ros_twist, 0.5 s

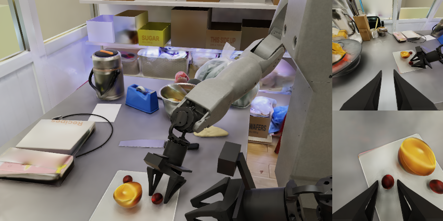R 437 221 24, 27 55 -79, 90 -43 0, 44. L 336 432 216, 89 -22 -41, -25 -97 0, 27. Camera 329 766 580, 14 -87 -48, -99 -16 -1

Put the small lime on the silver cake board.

right_twist: {linear: {x: -0.001, y: -0.007, z: 0.101}, angular: {x: 0.00, y: 0.00, z: 0.00}}
right_gripper: {position: 0.045}
left_twist: {linear: {x: 0.000, y: 0.000, z: 0.000}, angular: {x: 0.00, y: 0.00, z: 0.00}}
left_gripper: {position: 0.028}
